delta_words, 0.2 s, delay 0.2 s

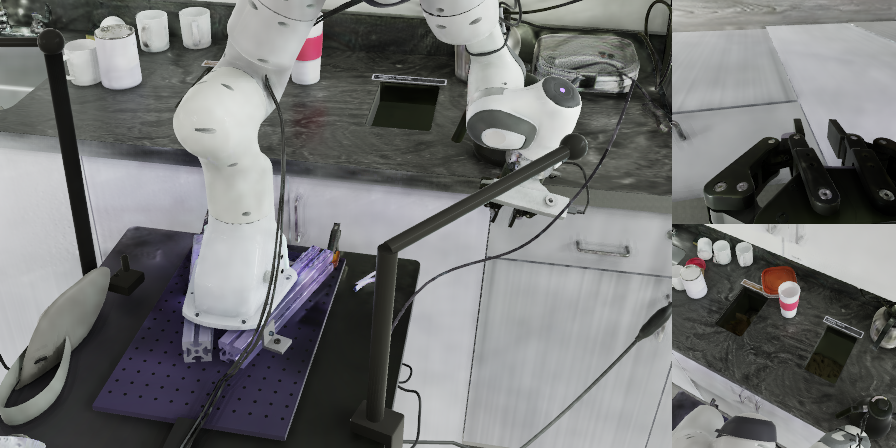R 324 866 1318, -11 93 34, -96 -18 19, 30. Camera 807, 0 56 83, 100 0 0

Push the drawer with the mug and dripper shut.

done
